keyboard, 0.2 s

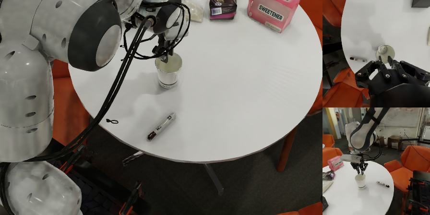R 19 1008 785, -2 100 0, 52 1 85, 30. Camera 1162, 0 86 51, 100 0 0

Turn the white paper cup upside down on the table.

> s1
